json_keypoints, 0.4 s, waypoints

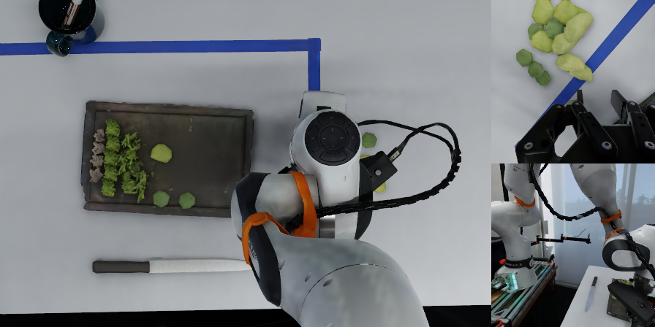R 511 -160 70, -1 -3 -100, -51 86 -2, 46. Camera 450 -32 1117, 7 -1 -100, -15 -99 0
{"arm": {"points": [511.9, -157.0, 190.2, 527.8, -188.4, 70.9, 494.6, -131.7, 69.6]}}

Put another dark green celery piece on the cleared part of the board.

{"arm": {"points": [539.7, -265.0, 180.8, 568.7, -281.0, 60.8, 511.3, -248.6, 60.7]}}
